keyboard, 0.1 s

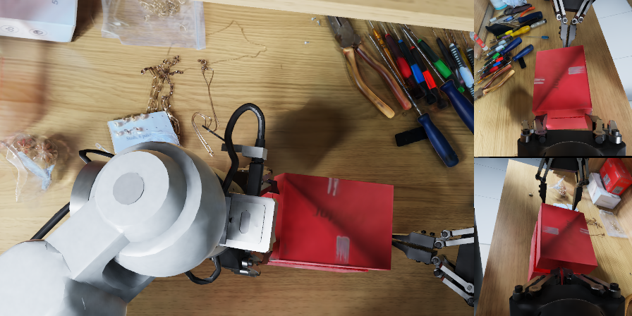R 379 745 85, -66 69 30, 7 -33 94, 5. L 234 744 99, 59 81 10, -8 18 -98, 63. Camera 859, 25 94 21, 97 -26 0

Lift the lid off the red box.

R> x1 L> f1 x1
